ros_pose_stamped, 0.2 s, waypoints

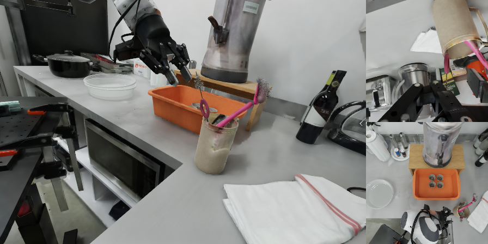R 492 -147 225, 37 -65 -66, 93 31 21, 41. Camera 318 -512 299, 43 80 -42, 90 -41 14
pose: {position: {x: 0.4925, y: -0.1475, z: 0.2250}, orientation: {x: 0.565, y: 0.715, z: -0.156, w: 0.380}}
gripper: {position: 0.0406}

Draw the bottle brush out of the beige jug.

pose: {position: {x: 0.5092, y: -0.1626, z: 0.2206}, orientation: {x: 0.578, y: 0.695, z: -0.136, w: 0.406}}
gripper: {position: 0.0400}
